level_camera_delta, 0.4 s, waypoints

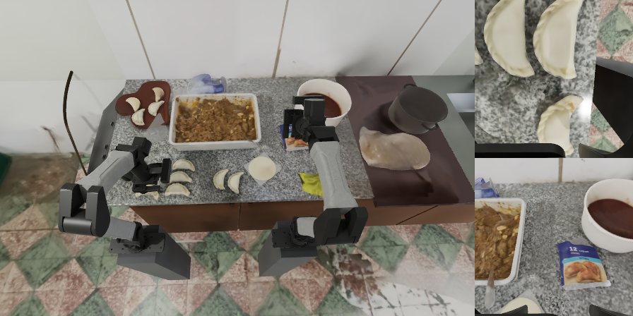R 230 758 547, -5 66 75, 100 2 6, 73. L -362 936 404, 10 100 0, 4 0 -100, 62. Camera 992, 2 87 50, 100 -2 0

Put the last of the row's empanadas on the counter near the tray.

R500500500500500500500 L501539498500499492499
